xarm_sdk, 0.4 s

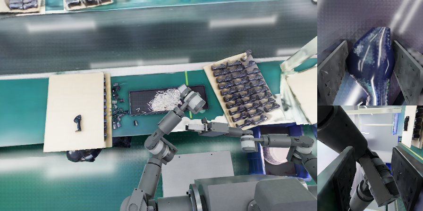R 316 131 186, 14 97 19, 2 19 -98, 32. L 492 68 18, 14 -28 -95, -88 -47 0, 38. Camera 168 293 1139, 27 -2 -96, -8 -100 0
right.set_servo_cartesian([315.7, 131.3, 185.9, -79.0, 0.2, -8.0])
right.set_gripper_position(312)
left.set_servo_cartesian([492.1, 68.2, 17.9, 179.7, -18.2, -61.6])
left.set_gripper_position(374)

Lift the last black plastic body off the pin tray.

right.set_gripper_position(298)
left.set_gripper_position(294)
